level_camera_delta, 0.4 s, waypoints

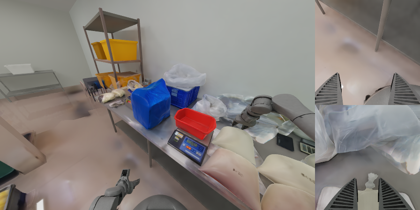R 657 515 533, 33 86 40, 77 0 -64, 50. L -205 849 295, 0 86 51, 100 1 -1, 119. Base. Camera 623, 0 51 86, 100 0 0

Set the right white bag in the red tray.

R508474497504498498501 L500500500
